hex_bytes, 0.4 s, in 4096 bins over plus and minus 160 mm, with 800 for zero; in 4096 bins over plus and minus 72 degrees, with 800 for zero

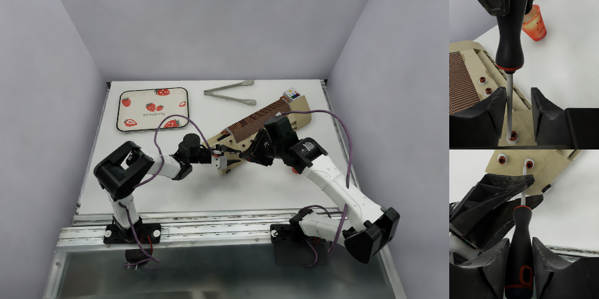R 102 742 408, -41 76 51, 81 56 -18, 26. L 73 819 446, 100 6 2, -2 51 -86, 25. Camera 958, 2 86 50, 100 -3 0

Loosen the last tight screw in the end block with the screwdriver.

8047FE803800800800FFF7F38067FD800800800B70
